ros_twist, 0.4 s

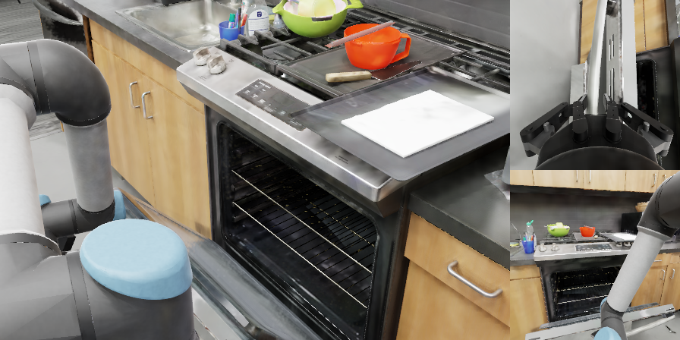R 445 414 -273, 86 -10 -50, 47 -23 85, 34. Camera -404 -338 649, 77 36 -52, 43 -90 0

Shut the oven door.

twist: {linear: {x: 0.045, y: -0.025, z: 0.056}, angular: {x: 0.05, y: 0.11, z: 0.00}}
gripper: {position: 0.033}
